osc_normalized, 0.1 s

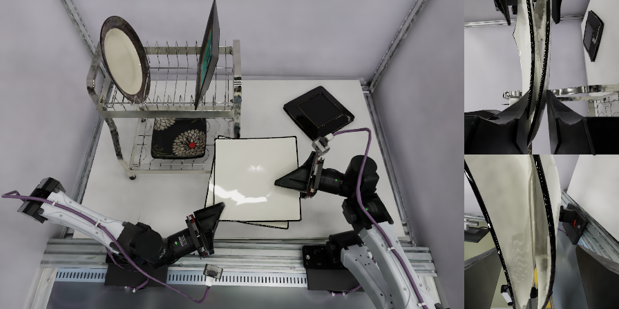R 135 -108 279, 29 95 -8, 25 -15 -96, 85. L 63 45 265, 45 -90 0, 6 3 -100, 17. Camera -176 8 968, 50 2 -87, 2 -100 0

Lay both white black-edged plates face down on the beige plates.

[0.004, -0.001, 0.002, 0.002, -0.002, -0.004, -0.90, 0.000, 0.000, 0.000, 0.000, 0.000, 0.000, 1.00]
